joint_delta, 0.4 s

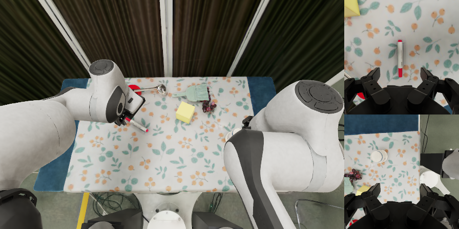R joints 1 -40 -1 -154 0 113 46, 327 -250 299, -2 2 -100, -100 3 2, 85. L joints -14 8 5 -135 -5 142 70, 498 165 129, -3 -4 -100, -86 50 0, 85. Camera 186 -39 882, 39 3 -92, 4 -100 -1

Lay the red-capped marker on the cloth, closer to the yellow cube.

L498504502502512507492501
